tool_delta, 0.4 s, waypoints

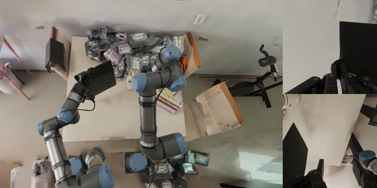R 165 872 421, -24 97 -8, 29 -1 -96, 48. L -147 926 515, 31 4 95, 23 97 -11, 9. Camera 1494, 16 91 38, 98 -17 0

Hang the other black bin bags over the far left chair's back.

R500500500500500500499 L365459456480465480491
